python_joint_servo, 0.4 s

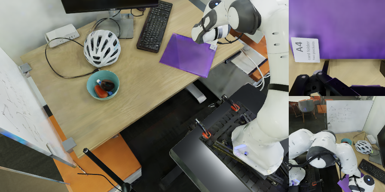R joints -18 51 -14 -107 4 169 33, 562 -364 5, 12 -23 -97, 89 45 0, 88. Camera 121 510 987, 34 -30 -89, -65 -76 1
arm.servo_j([-0.312, 0.884, -0.236, -1.864, 0.062, 2.956, 0.575])
arm.gripper.move(0.088)

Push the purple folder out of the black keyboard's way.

arm.servo_j([-0.252, 0.850, -0.267, -1.955, 0.073, 2.990, 0.663])
